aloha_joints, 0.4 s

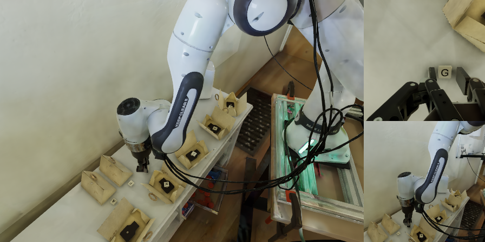R joints 9 52 10 -107 -21 156 20, 560 219 19, 0 0 -100, -26 96 0, 34. Camera 298 571 764, 19 -64 -75, -96 -29 0
[0.163, 0.906, 0.176, -1.861, -0.364, 2.719, 0.356, 0.38]

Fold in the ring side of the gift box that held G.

[0.181, 0.714, 0.223, -1.961, -0.362, 2.631, 0.340, 1.00]
